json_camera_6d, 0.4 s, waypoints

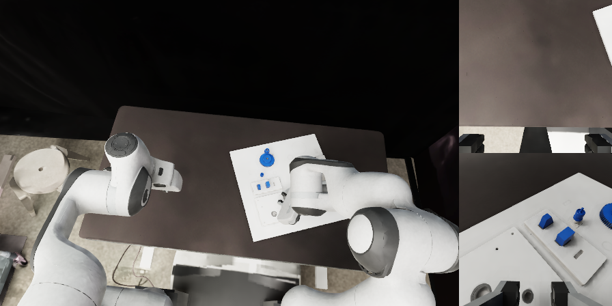R 201 171 1178, -53 12 84, 44 -81 40, 24. L -235 102 925, -1 43 90, 99 10 -4, 78. Camera 1189, 1 -44 -90
{"right": {"position": [0.201, 0.171, 1.178], "rotation": [-0.725, -0.580, -0.371, 0.442, -0.805, 0.395], "gripper": 0.024}, "left": {"position": [-0.235, 0.102, 0.925], "rotation": [0.102, -0.899, 0.426, 0.995, 0.096, -0.035], "gripper": 0.078}}

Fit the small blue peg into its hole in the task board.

{"right": {"position": [0.208, 0.157, 1.186], "rotation": [-0.947, -0.322, -0.012, 0.287, -0.859, 0.424], "gripper": 0.024}, "left": {"position": [-0.235, 0.102, 0.925], "rotation": [0.102, -0.899, 0.426, 0.995, 0.096, -0.035], "gripper": 0.078}}
